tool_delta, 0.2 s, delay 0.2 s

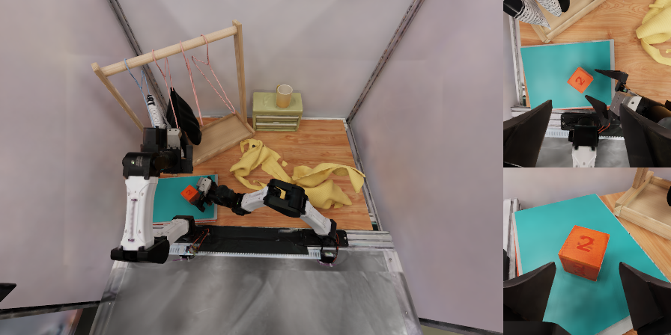R -263 871 373, -93 14 34, 34 0 94, 87. L -282 655 393, 1 80 60, 100 0 -3, 87. Camera 954, -1 86 51, 100 1 0

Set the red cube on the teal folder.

R525543445491494502501 L500500500500500500501
